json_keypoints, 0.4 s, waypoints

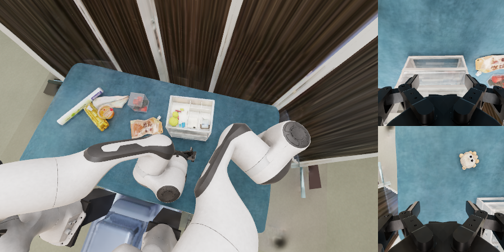R 486 -527 251, 0 -1 -100, -12 99 0, 85. L 446 -234 151, 57 7 -82, -12 99 0, 85. Camera 330 -305 956, 28 8 -96, 26 -97 0
{"right": {"points": [486.5, -526.6, 371.1, 492.5, -579.3, 251.3, 479.9, -475.1, 250.8]}, "left": {"points": [377.5, -242.8, 249.4, 439.2, -182.4, 150.9, 451.8, -286.5, 150.8]}}

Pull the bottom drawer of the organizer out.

{"right": {"points": [486.2, -527.0, 371.1, 492.3, -579.7, 251.3, 479.7, -475.5, 250.8]}, "left": {"points": [388.9, -262.2, 211.1, 453.8, -201.8, 114.7, 466.5, -306.0, 115.0]}}
